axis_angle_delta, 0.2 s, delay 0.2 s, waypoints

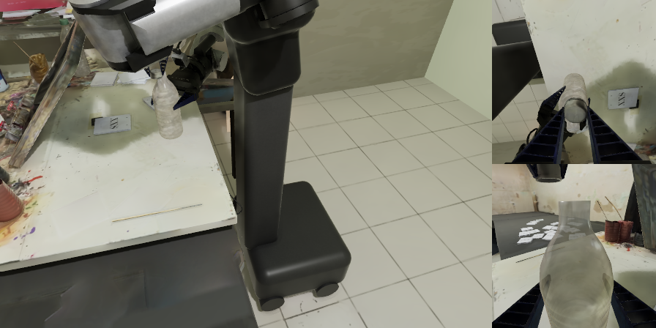R 221 -73 192, 60 80 -4, 80 -60 0, 73. L 226 -15 319, 0 0 -100, 100 -9 0, 31. Camera 206 807 701, -19 -73 -66, -97 26 0

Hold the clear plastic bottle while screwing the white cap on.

right position: 0.0 0.0 0.0; rotation: -0.29 0.95 0.07 0.4; gripper: 3.2
left position: -1.0 -4.3 -0.4; rotation: 0.01 -0.03 1.00 2.9; gripper: 1.8
